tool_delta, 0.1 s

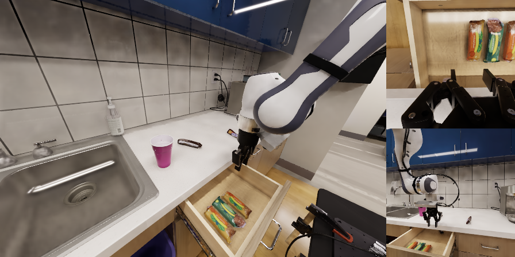R 209 343 392, 1 100 0, -77 1 -64, 50. Camera 553, 1 42 91, 100 -3 0

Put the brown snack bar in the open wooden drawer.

R471474471498500503499
